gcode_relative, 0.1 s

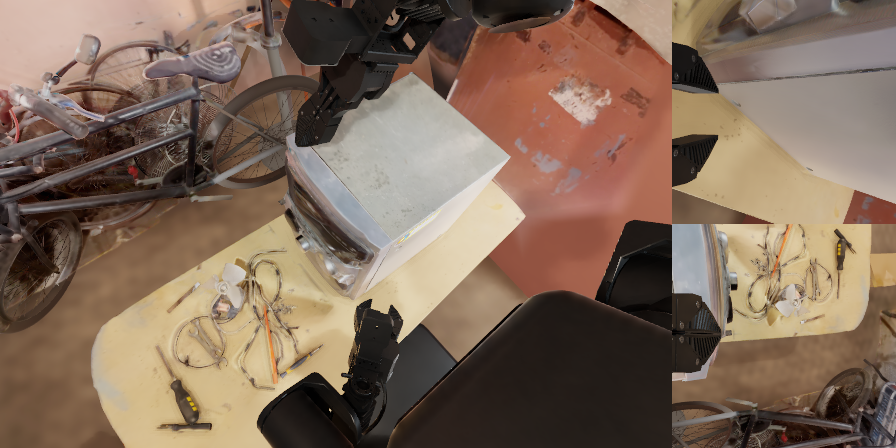R 463 -118 406, 26 42 -87, 97 -14 22, 0. L 215 -101 86, 41 -58 -70, -82 -57 0, 40. Camera 172 54 816, 33 -26 -91, -62 -78 0

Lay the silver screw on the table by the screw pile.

T2 G91 G1 X-1.1 Y1.8 Z-2.8 A2.4 B-0.4 C-2.8 S41.1
